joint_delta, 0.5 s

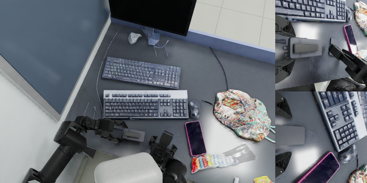R joints 18 -13 24 -133 -56 36 -81, 326 -167 22, 53 -29 -80, -48 -88 0, 80. L joints -12 34 -28 -111 -13 20 -74, 363 36 54, -4 -71 -71, -97 19 -13, 51. Camera 69 -38 1243, 41 1 -91, -2 -100 -1

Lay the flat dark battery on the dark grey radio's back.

R501494500507496496510490 L500500500500500500500459
